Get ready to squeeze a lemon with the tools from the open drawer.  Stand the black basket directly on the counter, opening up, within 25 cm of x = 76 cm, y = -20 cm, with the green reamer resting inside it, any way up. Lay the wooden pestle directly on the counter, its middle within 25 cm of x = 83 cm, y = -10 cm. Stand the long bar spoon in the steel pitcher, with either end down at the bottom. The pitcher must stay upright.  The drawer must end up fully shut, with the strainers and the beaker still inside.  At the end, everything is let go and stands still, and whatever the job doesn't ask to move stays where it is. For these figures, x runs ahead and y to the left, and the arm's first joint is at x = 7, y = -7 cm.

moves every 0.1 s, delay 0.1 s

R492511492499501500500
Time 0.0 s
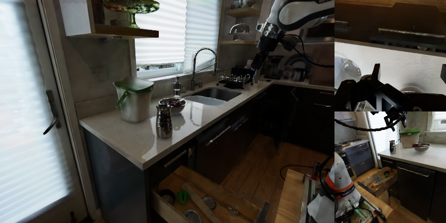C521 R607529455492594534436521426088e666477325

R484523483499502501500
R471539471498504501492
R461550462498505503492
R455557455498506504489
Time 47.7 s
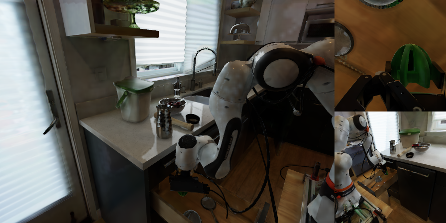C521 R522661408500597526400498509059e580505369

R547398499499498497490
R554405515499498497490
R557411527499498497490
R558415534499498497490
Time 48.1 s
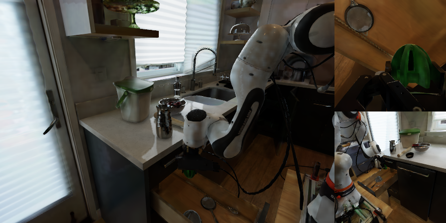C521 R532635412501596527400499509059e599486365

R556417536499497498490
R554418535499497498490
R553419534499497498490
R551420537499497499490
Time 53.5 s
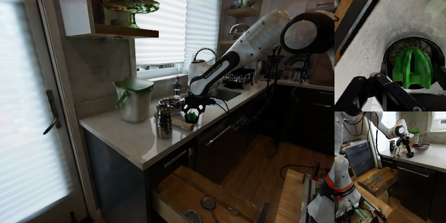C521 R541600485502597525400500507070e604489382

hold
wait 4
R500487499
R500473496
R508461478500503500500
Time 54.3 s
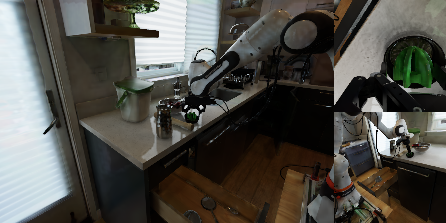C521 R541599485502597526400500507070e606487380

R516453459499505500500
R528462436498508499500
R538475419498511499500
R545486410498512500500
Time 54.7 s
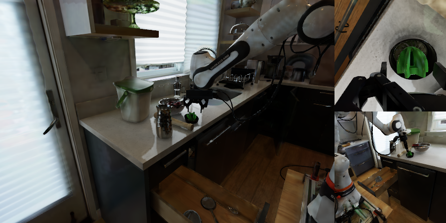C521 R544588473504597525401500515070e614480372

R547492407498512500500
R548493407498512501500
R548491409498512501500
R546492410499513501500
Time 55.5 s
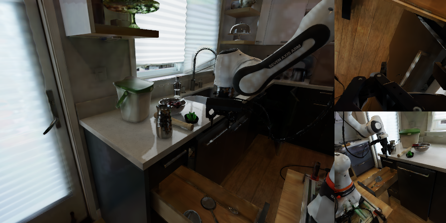C521 R567590421509598517409501542070e646470350

R530543434501513501505
R520557448502512502500
R512567458502512502500
R507574468502512502500
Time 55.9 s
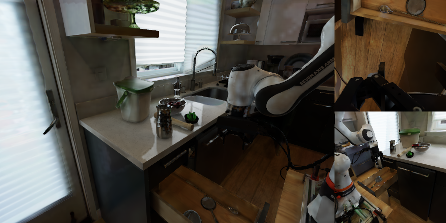C521 R575606401510598515415501553076e649471346

R503580474501511501500
R500584477500511500500
R497588477499510500500
R496589480498510500500
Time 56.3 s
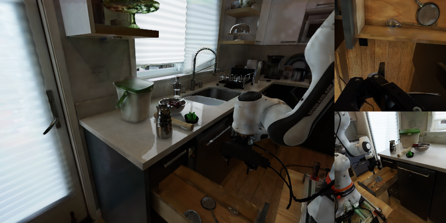C521 R579628391511598516422499562076e633472354

R494590483496509500500
R493582493496507500500
R493576502497504500500
R492562507e404557497
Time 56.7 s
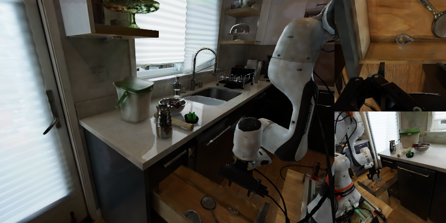C521 R581649386512598512427500568076e608481366

R492550509e416553479
R491534509
R491522508
R491512507
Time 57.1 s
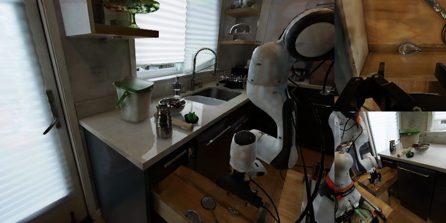C521 R581660386514598513427501568076e590491365

R492506507
R493503506
R493503504
R495503503
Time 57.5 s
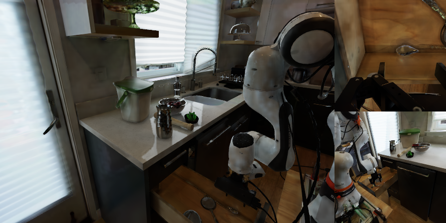C521 R579661388513598513427501568076e587494363

R497503501
R499503501
hold
hold
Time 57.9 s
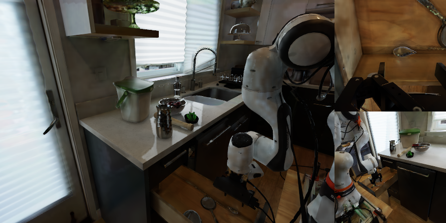C521 R579662388512598513427500568076e587494364

hold
hold
hold
R501512502
R502524504
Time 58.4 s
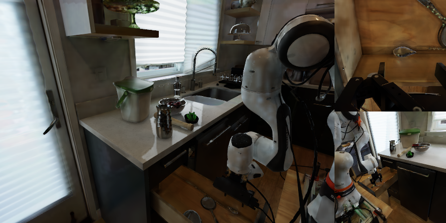C521 R578662388512599512427500568076e584497363

R504539507
R505551508
R506553509
R506552509501498498500e462561492
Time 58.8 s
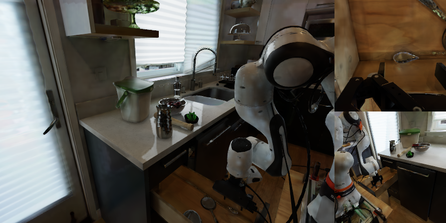C521 R579672389511599511428500570076e576508360

R505542509e475548499
R504533506
R502520501
R500511499
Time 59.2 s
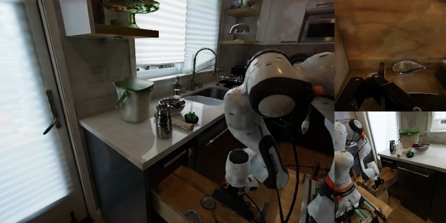C521 R581682392513598513428500569076e568520358

R499505498
R498502497
R499501497
R500501497
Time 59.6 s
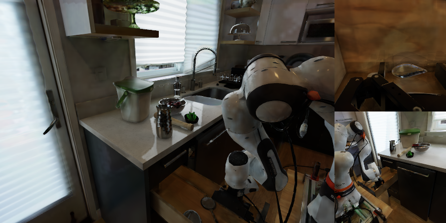C521 R581684392512598513427500569076e567523358

hold
hold
hold
hold
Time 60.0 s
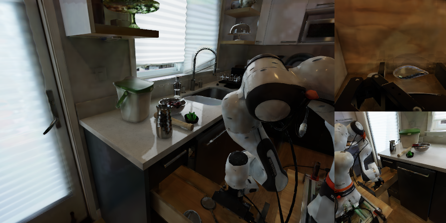C521 R581685391512599512427501568076e567523359

hold
hold
R500499500500500500460
R500499500500500500460
R500499500500500500460
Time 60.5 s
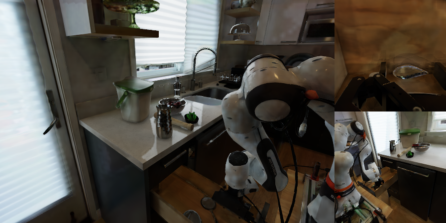C521 R581685391512599512427501568063e567523359

R500499500500500500460
R502500500500500500460
R502500500500500500460
R501487499500500500460
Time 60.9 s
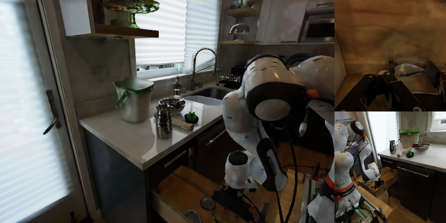C521 R580684391512599512427500568051e567522359

R501473498500500500460
R502451495501495496490
R503433494503491492490e553412497
R505414491505485486490
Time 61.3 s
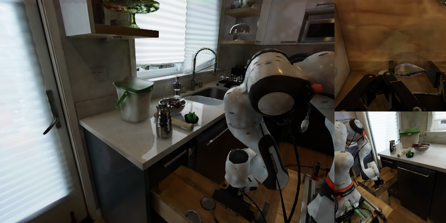C521 R580678391514598513424502565051e573512359

R508402485505482482490
R510396480505479480490
R510394479505478480490e615411481
R507396484505478480490e612430482
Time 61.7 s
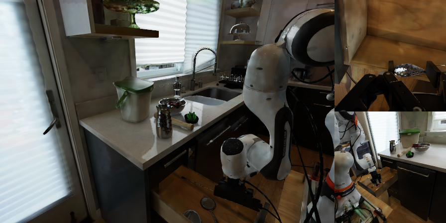C521 R581653389530592525414515549051e594488356

R505400485505477480490
R498403489505477480490
R492405495505477480490
R484407504505478480490
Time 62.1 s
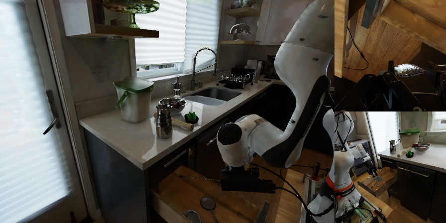C521 R581625387542582539410533528051e619474352

R476408510505478480490
R471410513506478480490
R468412515506478480490
R466413517507477479490
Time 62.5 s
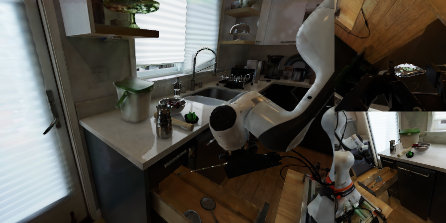C521 R576602390547572551413549511051e631471352

R464413520508476479490
R462413522509476480490
R460414523509476480490
R459415524509476480490
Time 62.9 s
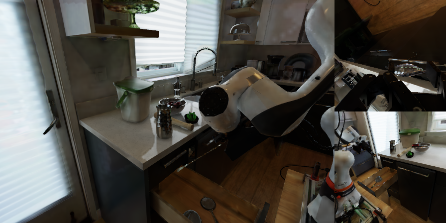C521 R566574397546557568428569492051e634471351

R457415525509476480490
R456417526508478481490
R454418527508480483490
R453419528507482485490
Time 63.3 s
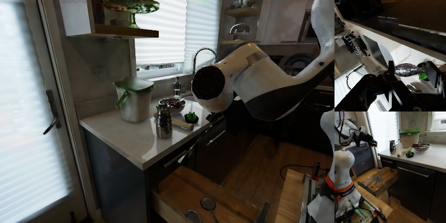C521 R554551405539543581447583482051e635471351

R452420529507483486490
R450422531507483486490
R450425535507484487490
R448427538506485487490
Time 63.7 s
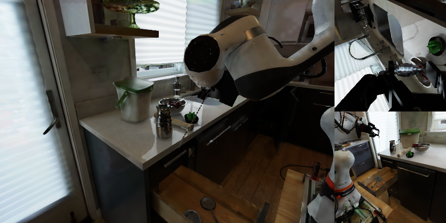C521 R541528414529533590464591478051e635471351

R445430539506484487490
R440432540506484487490
R438434540506483487490
R435436540506483487490
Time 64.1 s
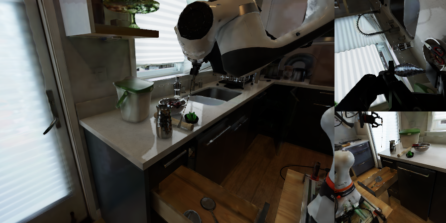C521 R529508426519527594481595477051e634471352

R434436541507483487490
R431446543507485488490
R429456546507486489490
R431474543506490492490
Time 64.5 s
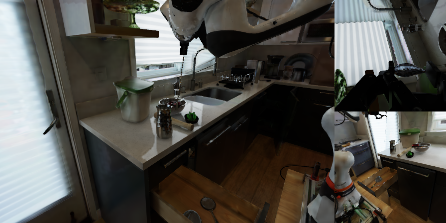C521 R515491439506523597497597477051e628472352

R435487540506493494490
R443496530506495496490
R451500522505496498490
R462500511504497500490
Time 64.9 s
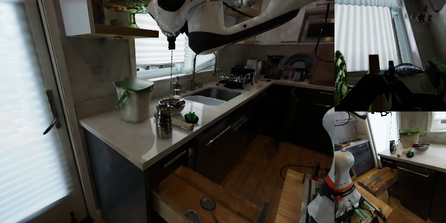C521 R503490451503519598505598481051e618474353

R472497504502497501490
R478496499502498501490
R482495497501498502490
R483496497501498502490
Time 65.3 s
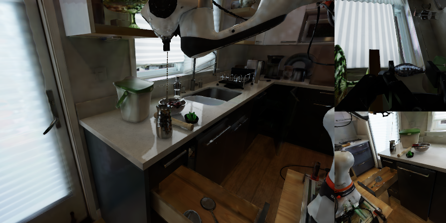C521 R499490452503518598506598482051e613476353

R484498497
R486499498
R490500498
R494500498
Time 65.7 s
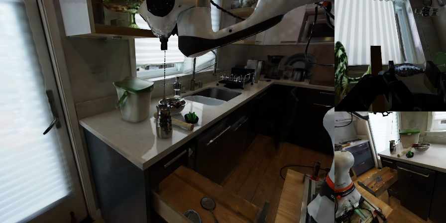C521 R496489452501517598505598483051e611477353

R498500498
hold
R502500499
R503500500
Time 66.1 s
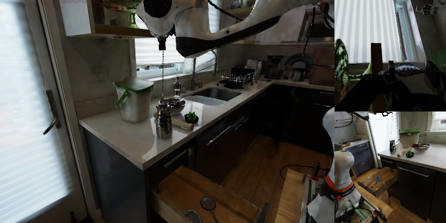C521 R495489451501517599505598483051e610477353

R502501500
R502501499
R502501499
R502501499
R502501499
R502501499
R502501499
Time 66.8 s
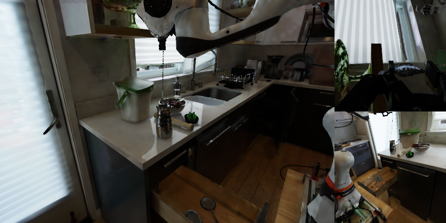C521 R495489452501517599504598483051e610477353

R502501499
R502501499
R502501499
hold
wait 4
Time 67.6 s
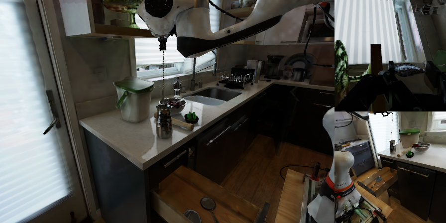C521 R496489451501517598504598483051e610477353

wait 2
R500510504
R502522507
R502538506
R501548504
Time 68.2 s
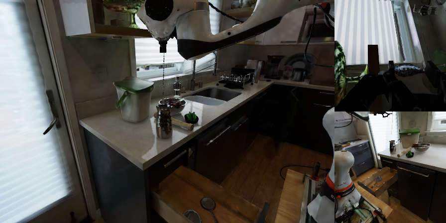C521 R496495452501518598504598482051e610477353

R500553502
R499554500
R497554499
R495554497
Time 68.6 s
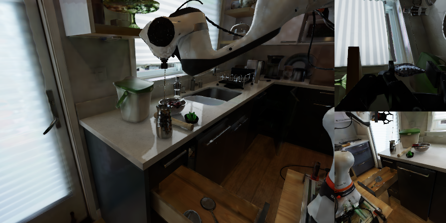C521 R498512451501519598504598481051e610477353

R495552497
R494549497503499499490
R494541499503499499490
R494534500
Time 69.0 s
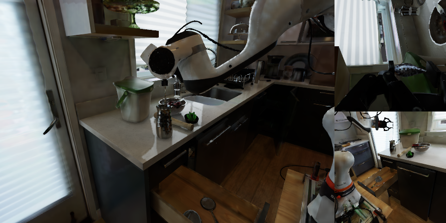C521 R498529449501519598504598481051e607479352

R494525502
R494519503
R494510503
R493504504
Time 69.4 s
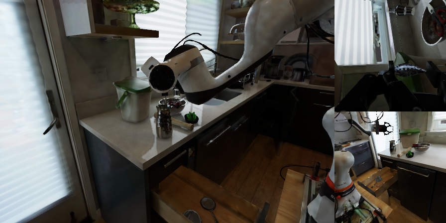C521 R498536448501519598505598481051e604480352

R494501504
R494501504
R494501504502499500525
R494501504502499500525
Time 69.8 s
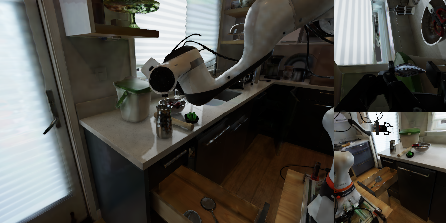C521 R498536448501519598505598481051e604480352

R495501504502499500525
R496501504501500500518
R497500504501500500509
R498498504
